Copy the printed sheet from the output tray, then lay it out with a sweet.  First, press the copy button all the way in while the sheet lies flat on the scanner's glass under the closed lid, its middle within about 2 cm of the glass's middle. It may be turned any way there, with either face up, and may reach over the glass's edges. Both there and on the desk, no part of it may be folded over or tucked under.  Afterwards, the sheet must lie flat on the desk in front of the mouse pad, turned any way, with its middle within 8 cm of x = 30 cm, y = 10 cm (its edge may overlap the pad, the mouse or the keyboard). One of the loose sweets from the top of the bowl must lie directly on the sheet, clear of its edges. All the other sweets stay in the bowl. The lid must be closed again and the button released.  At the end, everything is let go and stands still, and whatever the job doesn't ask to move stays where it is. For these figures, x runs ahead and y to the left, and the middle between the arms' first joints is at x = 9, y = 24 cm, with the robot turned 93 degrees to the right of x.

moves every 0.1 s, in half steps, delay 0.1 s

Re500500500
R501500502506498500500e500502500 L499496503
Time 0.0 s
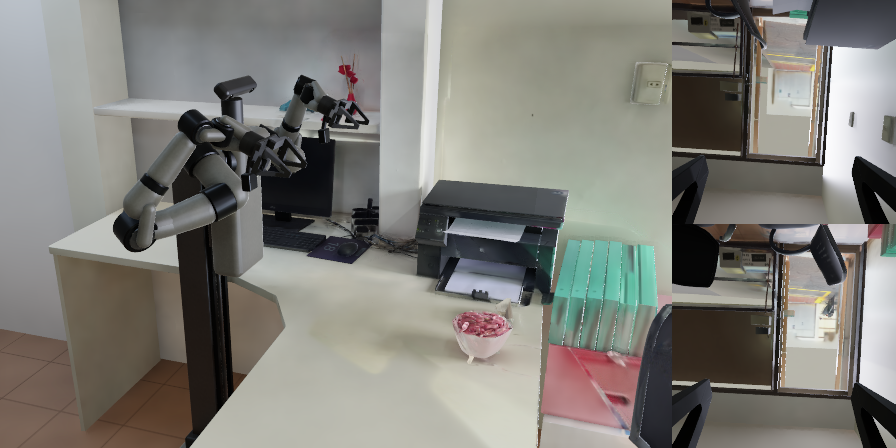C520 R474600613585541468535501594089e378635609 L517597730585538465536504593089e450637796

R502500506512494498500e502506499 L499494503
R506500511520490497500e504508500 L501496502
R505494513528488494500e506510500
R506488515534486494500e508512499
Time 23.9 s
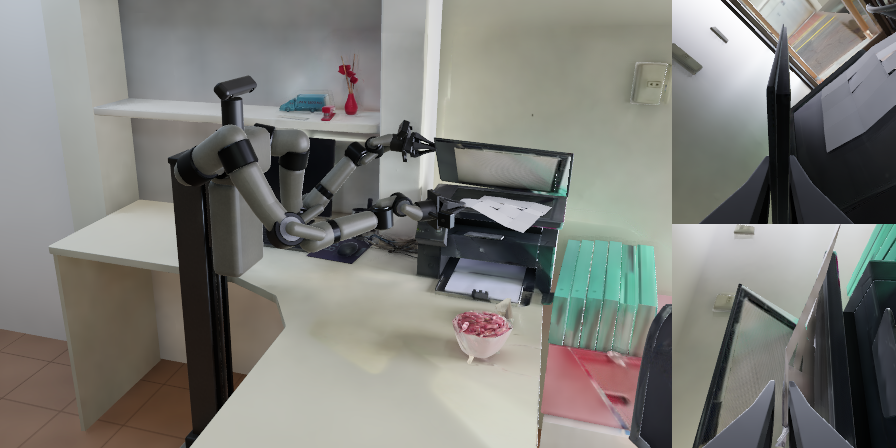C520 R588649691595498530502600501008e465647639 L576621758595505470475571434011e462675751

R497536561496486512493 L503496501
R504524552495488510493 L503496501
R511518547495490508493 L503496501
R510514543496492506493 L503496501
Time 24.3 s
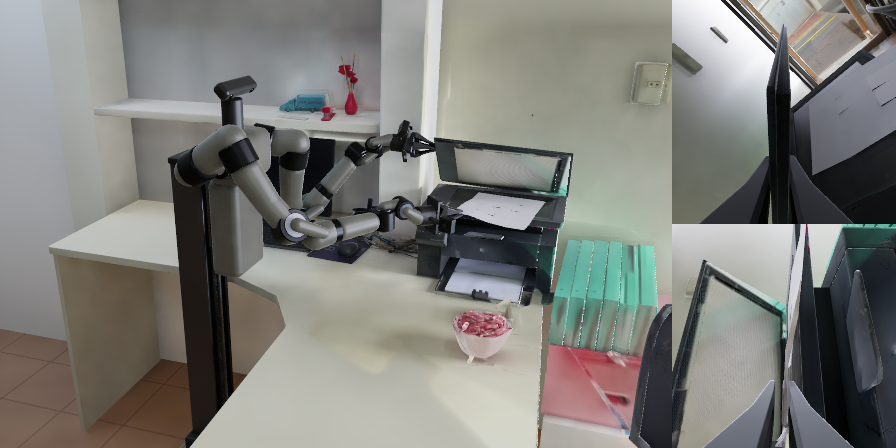C520 R588656699593506535494600499008e467645643 L576621758595505470475571434011e462675751

R510504539497492503493 L503496503
R510502533497492503493 L503496501
R510500526497492503493 L503496501
R506494521498494501493 L503496501
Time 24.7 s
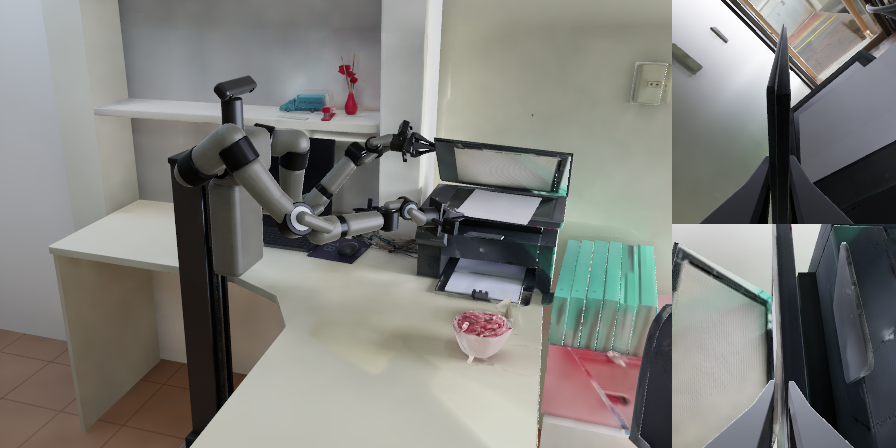C520 R590660706591511540490599496008e470642648 L576621758595505470475571434011e462675751

R506496515 L503496501
R507498514496496501493 L503496501
R511498517496494501493 L503496501
R511498517496494501493 L503496501
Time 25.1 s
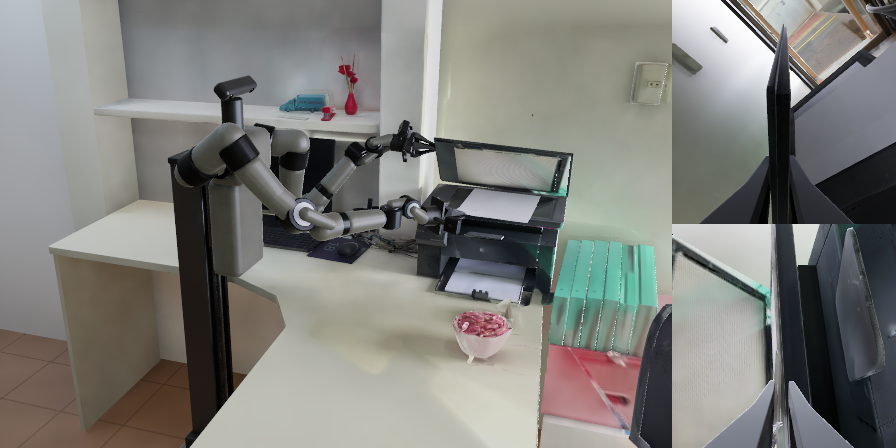C520 R592660708590512541489599496008e472640650 L576621758595505470475571434011e462675751

R508502516 L503496501
R502502512 L503496501
R498502507 L503496501
R498500507 L503496501
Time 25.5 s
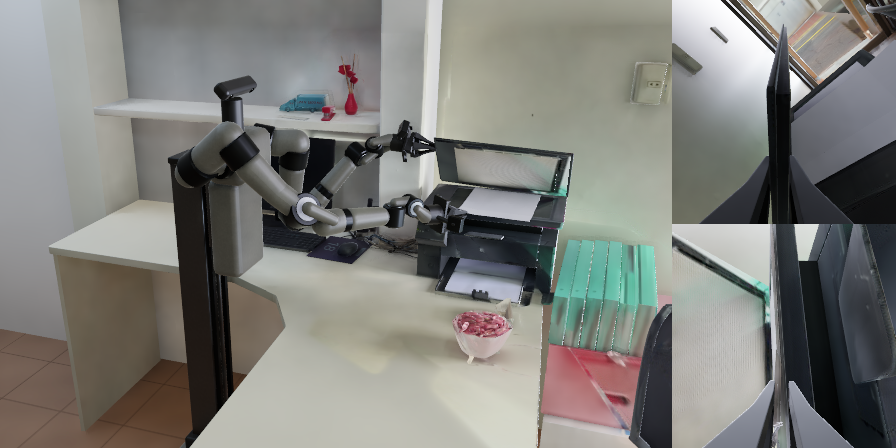C520 R593660709590512542488599496008e474638652 L576621758595505470475571434011e462675751

R498498507 L503496501
R498500507 L503496501
R498500505 L503498501
L503496503
L503496501
L503498501
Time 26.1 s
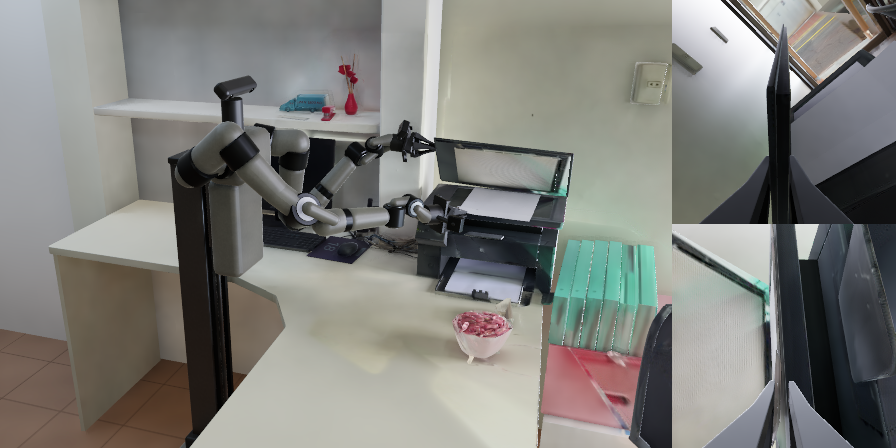C520 R593660709590512542489599495008e474638652 L576621758595505470475571434011e461675751

L503496501
L503496501
L494518483512500493490
L486538463527500488490
L482556451537500484490
L481560456535500485490
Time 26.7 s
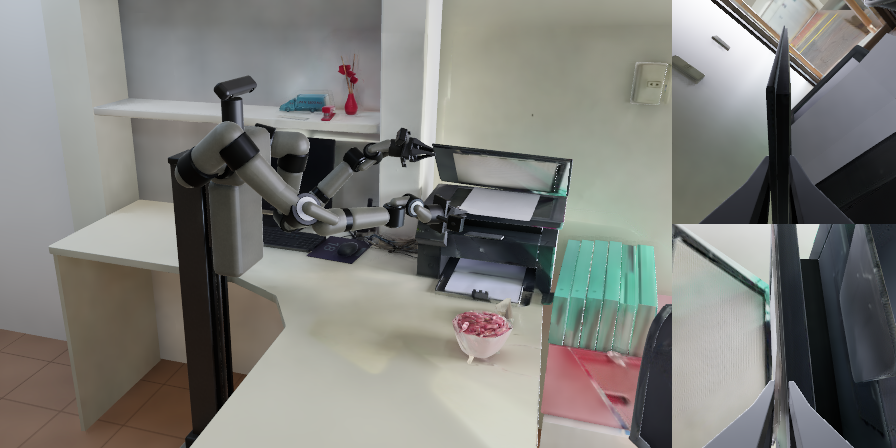C520 R593660709590512542489599495008e474638652 L574627752595503470480581445011e455677752

L483562461535500485490
L485564465536500487490
R503502503500498500493 L486566469536500487490
R508502505500496500493 L486568473534500487490
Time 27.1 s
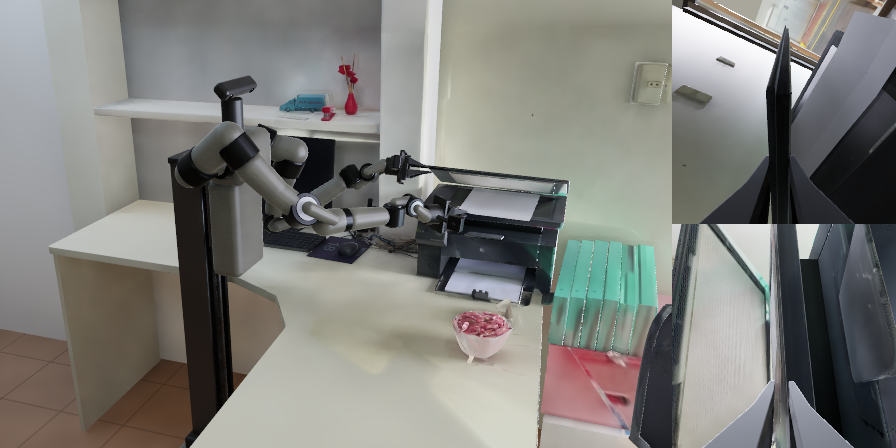C520 R593660710589512543489599495008e474637653 L571639744595500470489594467011e445679755

R506504504 L493544486521500492490
R505504502500498500493 L495536491516500492490
R508504504500496500493 L495540491520500490490e485502501
R507506502 L497538491520500490490e487502500
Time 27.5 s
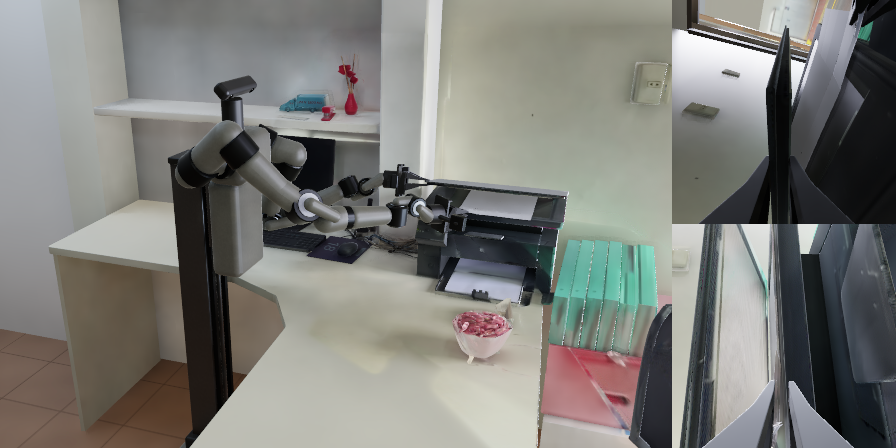C520 R595660711588512546489599494008e475635654 L569648741595499470496598483011e440679757

R507506502 L498530494515500494490
R507506502503498501493 L498524494511500494490
R507508502 L497520497509500495490
R503504501 L499512498505500496490
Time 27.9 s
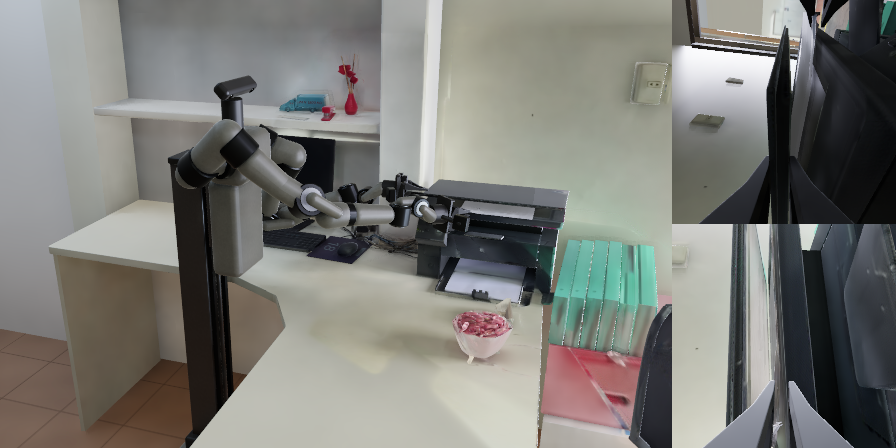C520 R596660711587513547489599494008e477632656 L569653740595498470499600491011e438679757

R502506499500498500493 L499510498505500496490
R503504501 L499510498507500495490
R504506499 L499512498507500495490
R504504499 L499512498507500495490
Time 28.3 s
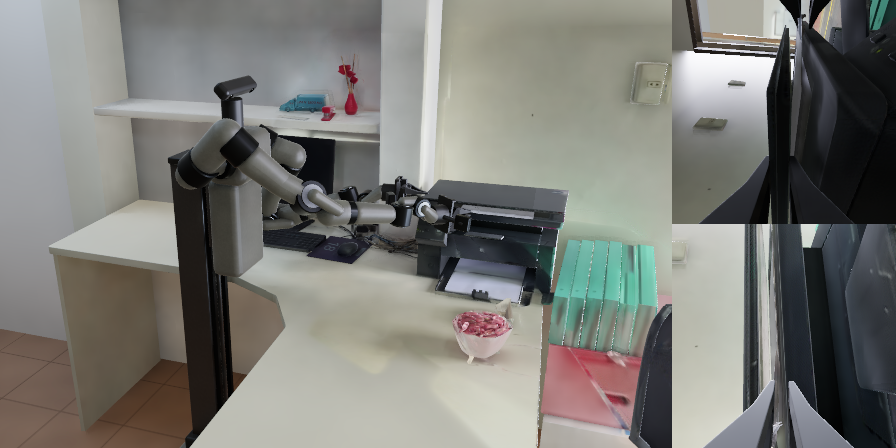C520 R597660712587512548489599494008e478630658 L569656740595498470501600495011e438679758

R504506499500498500493 L499512498507500495490e500502494
R504506499 L499508498e499502492
R502506499
hold
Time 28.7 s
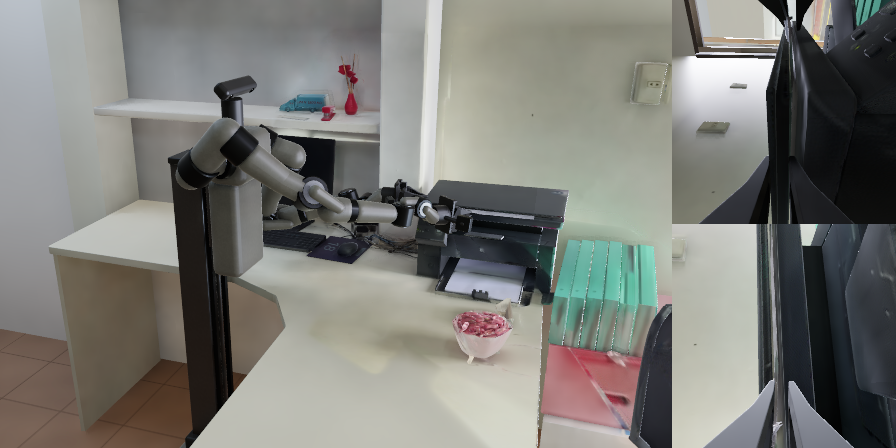C520 R597661712586513549489599493008e478629659 L569658740595498470502600499011e437679758

R500504496
R500502496
hold
hold
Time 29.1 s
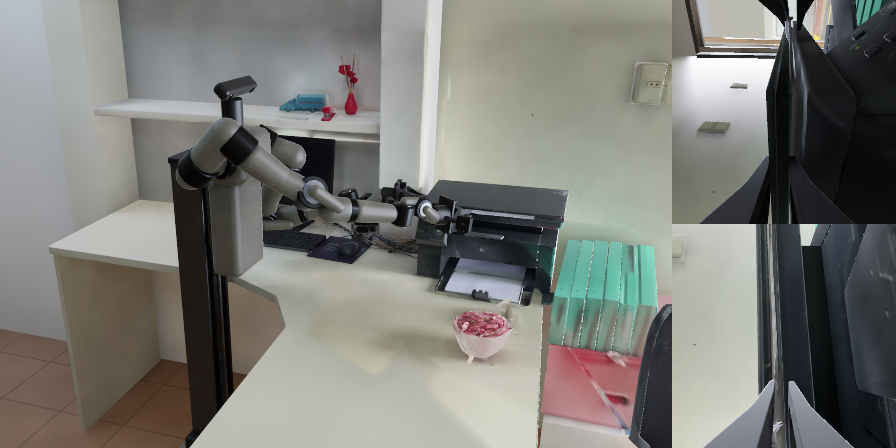C520 R597661712586513549489599493008e478629659 L569658740595497470503600499011e437679758

hold
R498502494
R496502489
R498506484
R500512487
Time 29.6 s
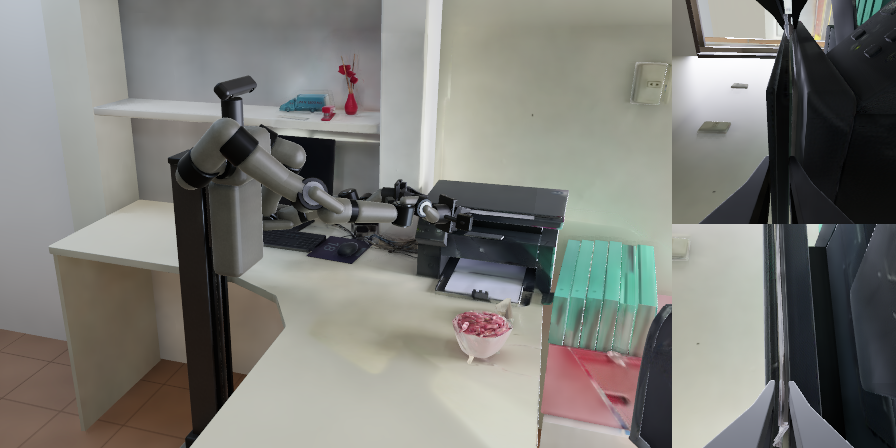C520 R597660711586511549491599494008e478629658 L569658740595497470503600499011e437679758

R500506494
hold
R500506496
R500508496
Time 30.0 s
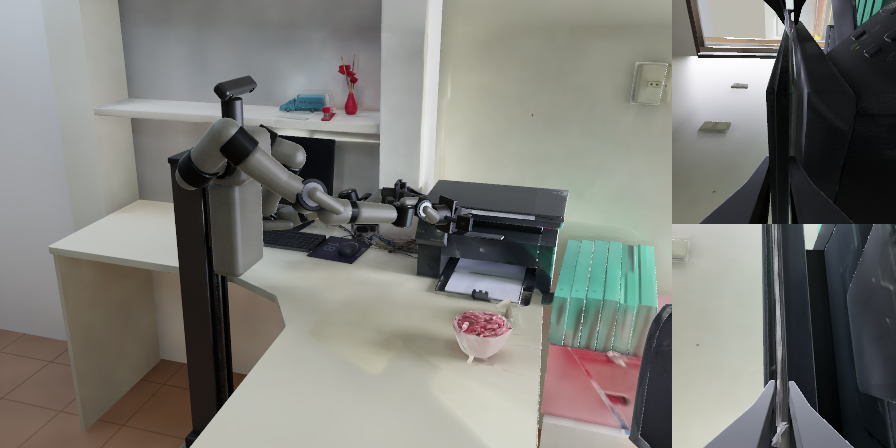C520 R597660711586512549490599493008e478630657 L569658740595497470503600499011e437679758

hold
hold
R500502500501500502533 L500498500500500500514
R500500500500500500533 L500498500500500500507
R498502501500500500526 L500500500500500500506
